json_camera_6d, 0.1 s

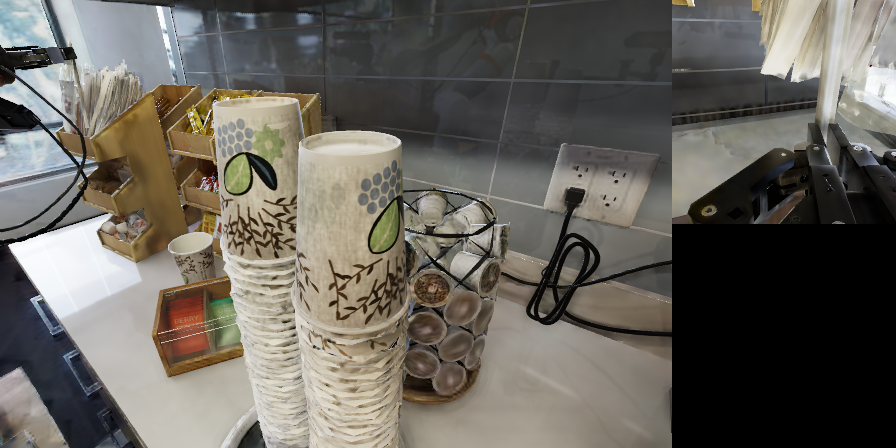R -531 -333 641, 32 -51 80, -95 -12 30, 10. Camera 456, -2 -89 -46
{"arm": {"position": [-0.531, -0.333, 0.641], "rotation": [0.059, 0.852, 0.521, -0.945, -0.120, 0.303], "gripper": 0.010}}

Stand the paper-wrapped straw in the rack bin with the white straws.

{"arm": {"position": [-0.528, -0.310, 0.649], "rotation": [0.061, 0.848, 0.526, -0.944, -0.122, 0.307], "gripper": 0.011}}
